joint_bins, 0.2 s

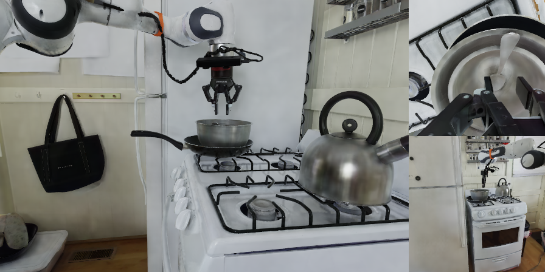R joints -21 36 -13 -58 9 97 -43, 656 -357 188, 7 -2 -100, -17 98 -3, 35. Camera -107 -666 244, 88 44 -17, 45 -89 3

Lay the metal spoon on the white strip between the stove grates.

128 130 128 130 128 127 129 102
